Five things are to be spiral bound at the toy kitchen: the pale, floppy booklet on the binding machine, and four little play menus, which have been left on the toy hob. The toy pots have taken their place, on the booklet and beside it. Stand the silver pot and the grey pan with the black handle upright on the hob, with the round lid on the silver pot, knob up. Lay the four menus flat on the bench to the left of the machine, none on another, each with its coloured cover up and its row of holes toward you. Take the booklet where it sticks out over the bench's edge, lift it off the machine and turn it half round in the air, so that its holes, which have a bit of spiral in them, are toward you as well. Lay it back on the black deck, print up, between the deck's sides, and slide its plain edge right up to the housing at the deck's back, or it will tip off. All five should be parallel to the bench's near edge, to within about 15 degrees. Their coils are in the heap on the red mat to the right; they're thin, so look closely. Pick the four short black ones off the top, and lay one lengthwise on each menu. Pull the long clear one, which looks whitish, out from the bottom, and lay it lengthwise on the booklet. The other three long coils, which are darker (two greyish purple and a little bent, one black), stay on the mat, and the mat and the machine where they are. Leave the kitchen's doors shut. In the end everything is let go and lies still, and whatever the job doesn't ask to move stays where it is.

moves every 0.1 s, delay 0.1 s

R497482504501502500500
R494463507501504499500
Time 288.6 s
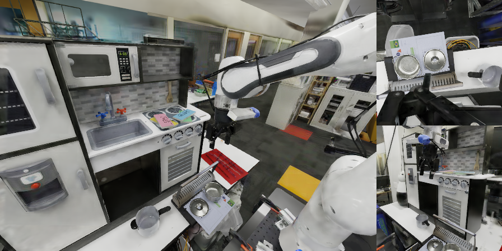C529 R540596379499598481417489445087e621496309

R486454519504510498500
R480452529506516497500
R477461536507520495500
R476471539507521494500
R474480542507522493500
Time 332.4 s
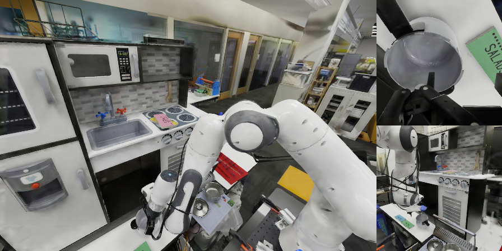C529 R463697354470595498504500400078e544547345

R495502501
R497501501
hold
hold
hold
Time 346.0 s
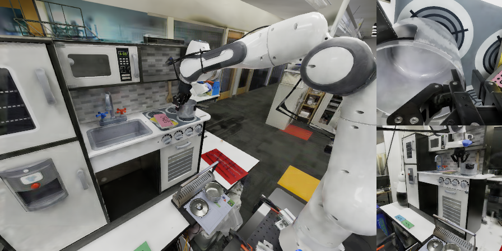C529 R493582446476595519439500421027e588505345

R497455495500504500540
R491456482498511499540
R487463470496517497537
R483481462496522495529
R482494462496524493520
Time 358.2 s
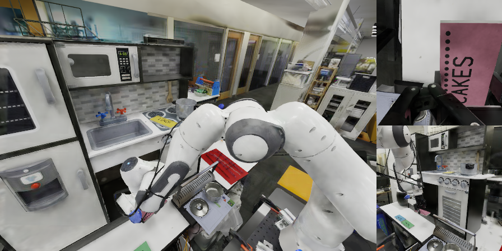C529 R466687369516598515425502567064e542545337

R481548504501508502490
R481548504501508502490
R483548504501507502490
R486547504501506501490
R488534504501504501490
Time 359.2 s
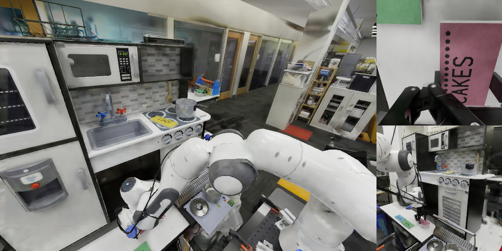C529 R462718369517598513434502575064e536574337

R496516502
R495513502
R495511502
R496511502
R496511502
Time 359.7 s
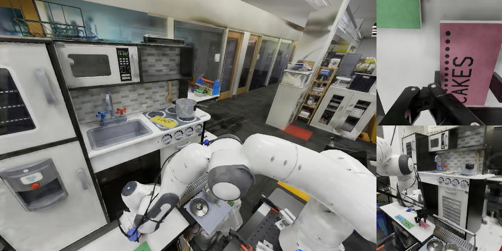C529 R463723368517598513434502575064e536579337

R497510502
R496508502
R496505502
R495502502
R495501502
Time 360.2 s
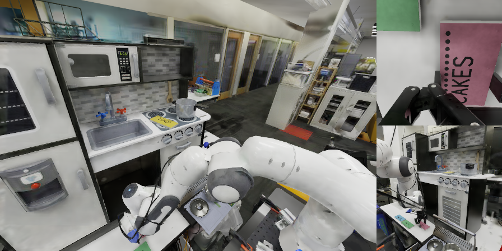C529 R463726368517598513434502575064e536581337

R495501502
R496501502
R497502502
R498502501
hold
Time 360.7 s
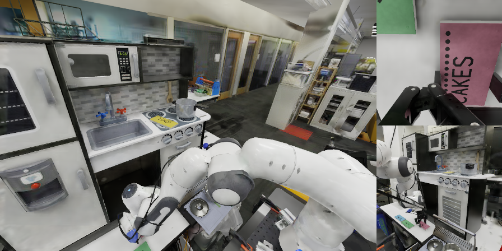C529 R462726369517598514435500576064e535582336

hold
hold
hold
hold
hold
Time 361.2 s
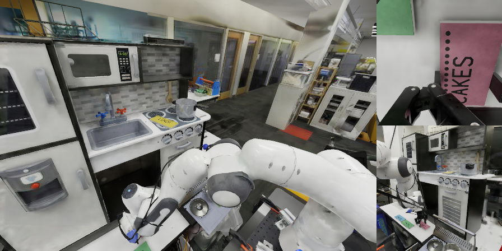C529 R462726369516598514435500576064e535582336

hold
R501499500499500500523
R501499500499500500523
R501498500499500500523
R501498500500500500518
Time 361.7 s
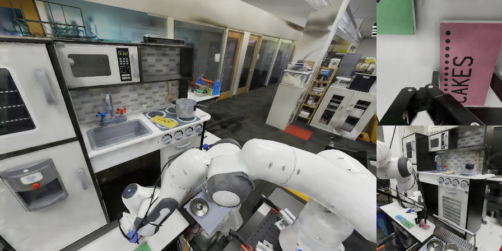C529 R462726369516598514435500576074e535582336

R501479500500500500509
R501460500
R506437502499495499500
R513420503499490498500
R522412505499483497500
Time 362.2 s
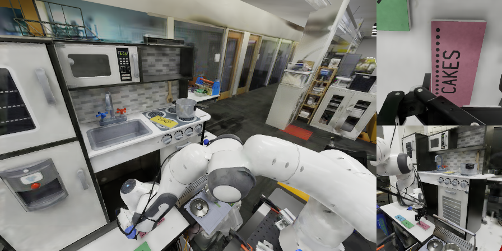C529 R459718371514598515432499574087e536575336

R526433502499487497500
R531434502499484497500
R534433504500479497500
R535425507500474497500
R536418508500472498500
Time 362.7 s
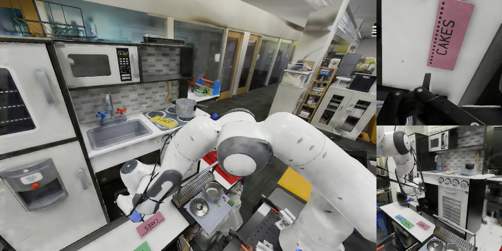C529 R461692374511598516418500558087e540552336

R532437503500480498500
R533437501500479499500
R533436501500476499500
R533429503500473499500
R534421506501472500500
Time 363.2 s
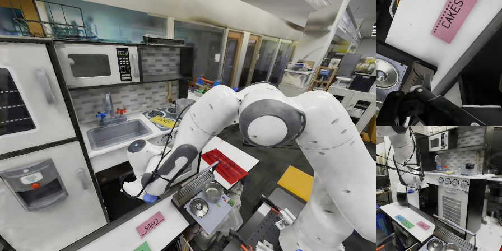C529 R466671378508598518406501535087e549533336

R536417507502471500500
R538417506502470500500
R539419505503470500500
R539420506504470500500
R539421507505471500500
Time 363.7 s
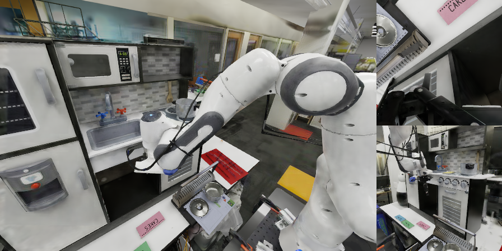C529 R473639384497598520400498496087e568513335

R538422510505471500500
R537423511505471499500
R534425514505472499500
R530427516505473500500
R523433524505474500500
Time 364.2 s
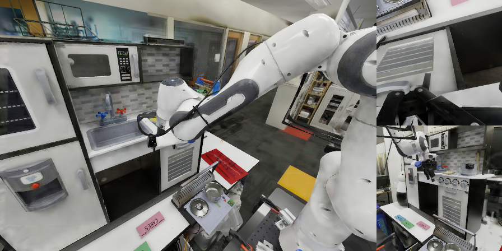C529 R479612390487596523407496463087e587502331

R517439531505474500500
R510448540505476500500
R502453548505477501500
R496464547505480500500
R493473544504482500500
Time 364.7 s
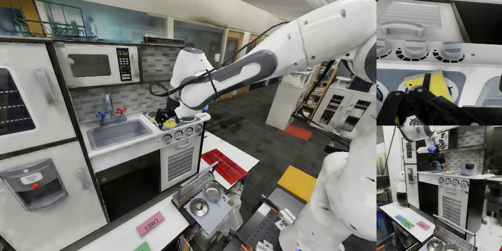C529 R483587405474594524424496435087e597498328

R490481539503484499500
R491491526502489498500
R490497524501491498500
R490500522501492498500
R491501523501492499500
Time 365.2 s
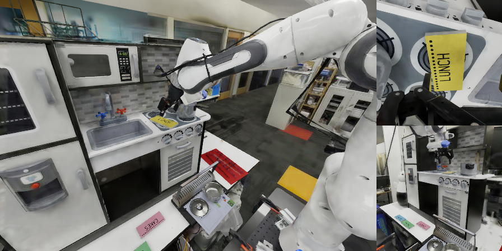C529 R480578420467591524439499421087e594500332

R494501518500494498500
R494506514500496498500
R494509509500497498500
R495512506
R495511506
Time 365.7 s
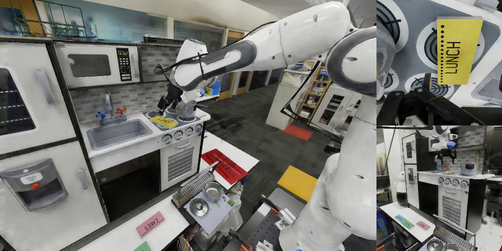C529 R478579426466591523444500417087e591502335

R495510506
R495509507500499500500
R495509507
R496508507
R497506505
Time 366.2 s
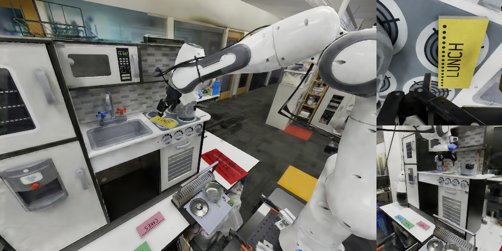C529 R477582427466591522445500417087e589503337

R497503504
R497502503
R498501502
R498501502
R499501502
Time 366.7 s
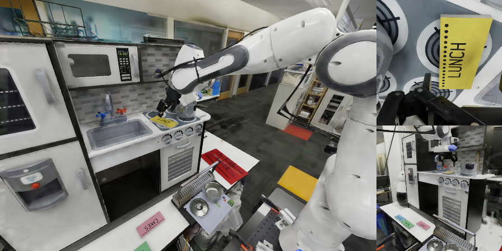C529 R476583428466591522445500417087e588503338

R499501501
hold
hold
hold
hold
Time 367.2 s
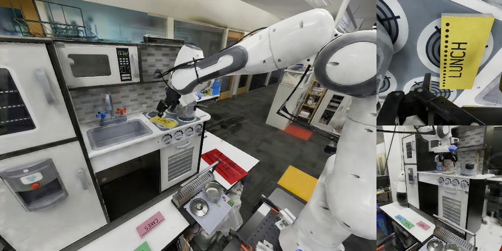C529 R476584428466591522445500417087e588503338

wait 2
R499509501
R498517502
R497522502
R498523502
R499520501
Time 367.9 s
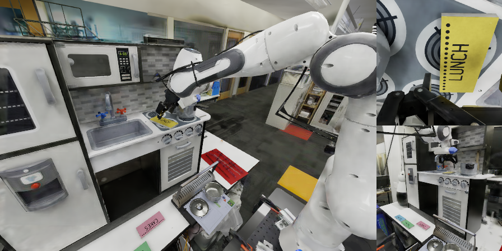C529 R475587429466591522445500417087e586504339

R500516500
R501513499500501500500
R501511498
R501511497
R502511497
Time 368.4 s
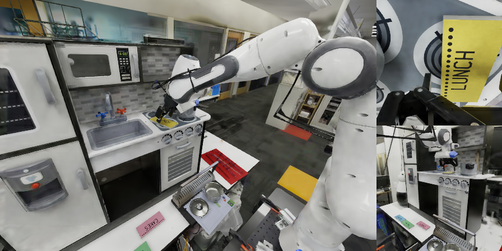C529 R474593430466591523445500417087e584506341

R502510497
R503507497
R503504496
R503503496
R504502496
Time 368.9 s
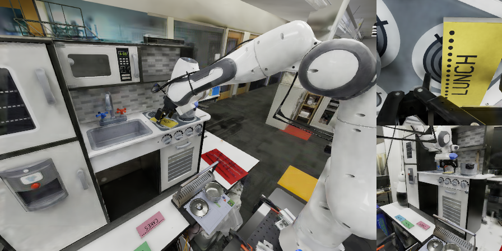C529 R473595431466591523445500417087e583507342

R504502496
R503500496
R503499496
R502497497
R502497497
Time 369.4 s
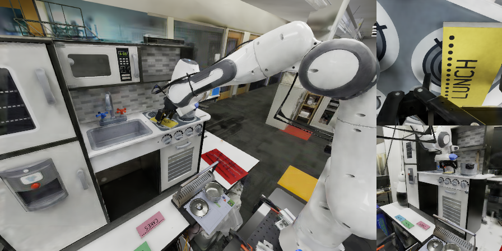C529 R474596430466591523445500417087e583507342

R501498498
R501499498
hold
hold
hold
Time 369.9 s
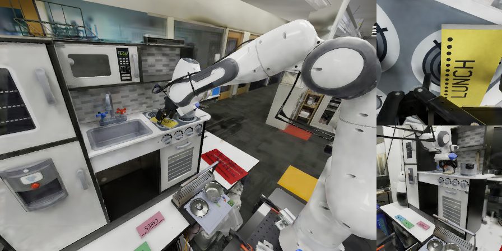C529 R474595430466591523444500417087e584506341

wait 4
R499500501500500500460
R499500501500500500460
R499500501500500500460
R500500501500500500460
R500500501500500500460
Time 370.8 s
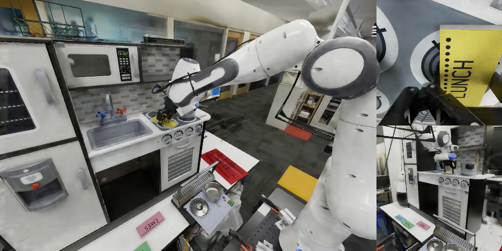C529 R474595429466591523444500417065e584506341

R499500501500500500460
R499500501500500500460
R499500501500500500460
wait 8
R500485498
R501470496500501499490
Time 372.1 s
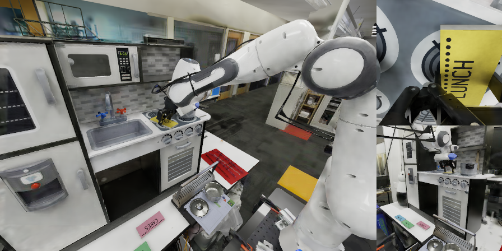C529 R474595429466591523444500417064e584506341

R506461481500506499490
R513458466499511497490
R519466455500514496490
R524477450500514496490
R529489450500515496490
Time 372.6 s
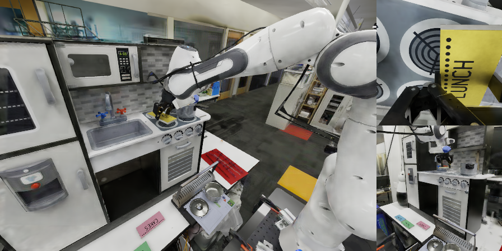C529 R473585423468592524437499422064e587503337

R533496451500515496490
R534499453501515496490
R533500452501515496490
R533501452501515496490
R532503452501515496490
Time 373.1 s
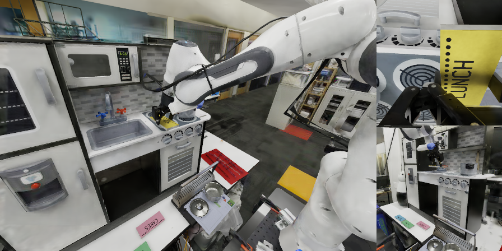C529 R478582403476593528422499437064e596499328

R532504453501515497490
R532508455502515497490
R531511457502516497490
R528518461502516497490
R525524464502517497490
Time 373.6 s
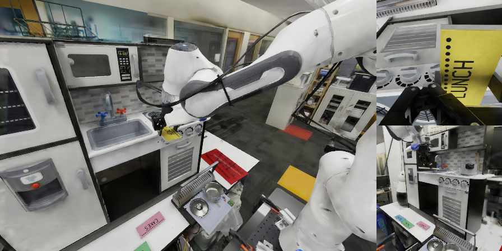C529 R484586385484594529411499454064e602497322

R520532472502517496490
R516537478502517496490
R511541485502517496490
R505545490501516496490
R501547494501516496490
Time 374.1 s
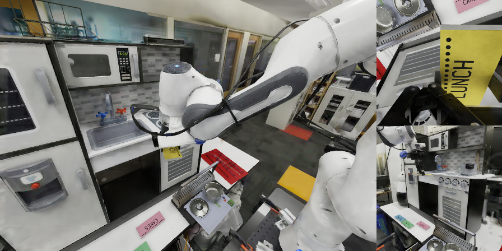C529 R488599374493595530403501474064e600497321

R498548496502515497490
R494547498502515498490
R490546499503514499490
R488545500502514499490
R486546501503514499490
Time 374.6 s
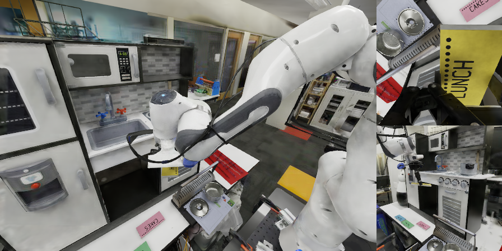C529 R489617371503596529400504495064e590500325

R486547501503514499490
R485547501503514499490
R486547501503513499490
R486547502503513500490
R487547503503513500490
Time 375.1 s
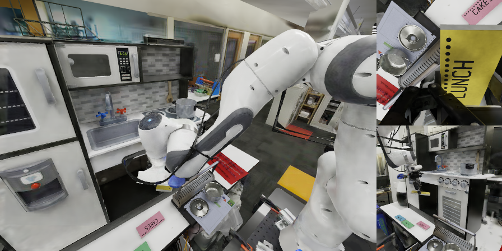C529 R486635369510596528401507515064e576507330

R487548503504514500490
R487548503504514500490
R487548502504513500490
R487548502505513500490
R488548502505513500490
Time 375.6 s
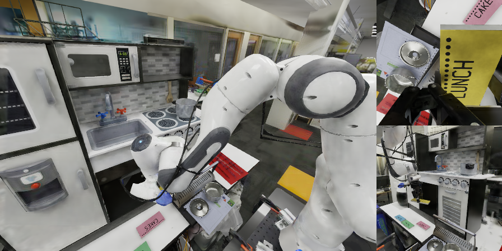C529 R484654367517595526406507534064e563516333

R488548501505513500490
R489549501505513500490
R489549501505513500490
R489548500505513501490
R490548500504513501490
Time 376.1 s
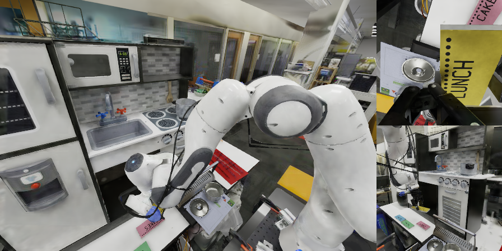C529 R482672366523594527414507551064e552528334

R491548499504513501490
R492549498504513501490
R492549496503513501490
R494550495503512501490
R495550495503512501490
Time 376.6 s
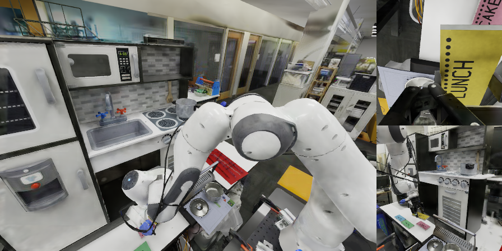C529 R481687366527592527423504563064e544540333

R497549496503511501490
R498549496503510501490
R502548497502508501490
R505547497501506501490
R503533498501504501490
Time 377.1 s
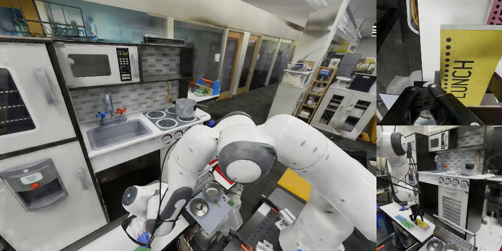C529 R482705364531591527432501573064e538555331

R505529498
R505524498
R507523497
R507521497
R506519497
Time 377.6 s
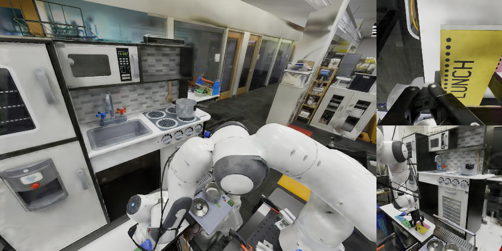C529 R485717363531591527434500575064e535563331

R505515498
R503512498e498509492
R503511498e498508491
R503510497
R503510497
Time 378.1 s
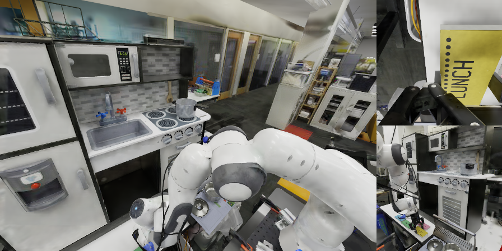C529 R488722363531591527435499576064e535567329

R503510497
R502508499
R501505499
R501503499
R500502499
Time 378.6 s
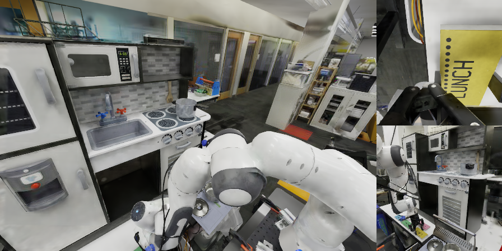C529 R489725362531591528435499576064e534569328

R500502498
R500502498
R501502498
R501502499
hold
hold
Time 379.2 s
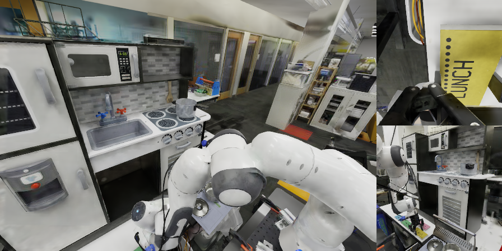C529 R489725362531591527435499576064e534569328

hold
hold
hold
R500499500500501500514
R500499500500501500514
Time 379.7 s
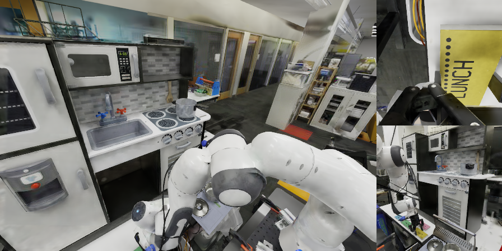C529 R489725362531591527434500575064e534569328

R501480500499500500514
R502460501499499499510
R510441504496492498500
R522427507494485497500
R534425510492480495500e525419508
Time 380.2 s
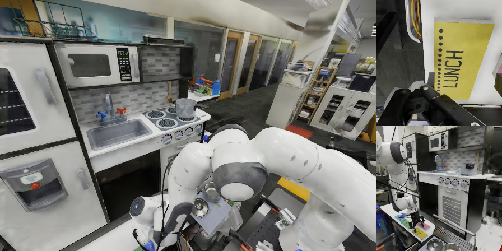C529 R487718363529592527431501573078e535563328

R540429510491476495500e530420510
R544436510491474496500
R545442509491473496500
R545446508491472496500
R544448506490472497500
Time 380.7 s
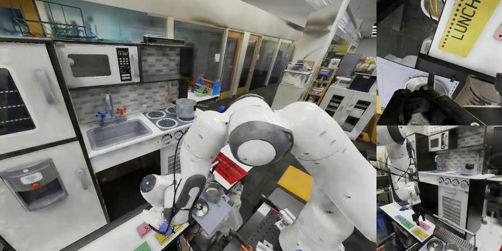C529 R494698369526593525415510552078e543542332

R542450505490472497500
R542451505490472498500
R541452505490471499500
R541453505491471499500
R542454505491471499500
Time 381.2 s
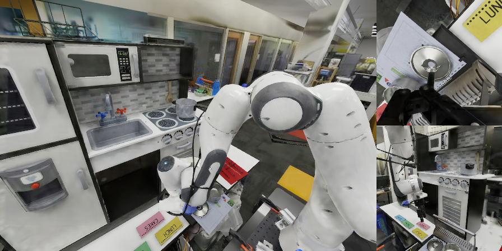C529 R506683373522595520403518519078e555525338

R541455504492471500500
R541457504492471500500
R541459504493471501500
R541462505493471501500
R541464505493471502500
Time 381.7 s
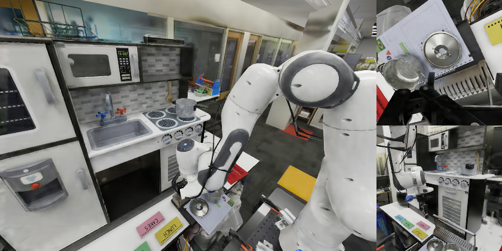C529 R519668378515598515404518478078e573512341

R540467504493471502500
R539470503493472502500
R538473503494472503500
R537476503494472504500
R536481504494472504500
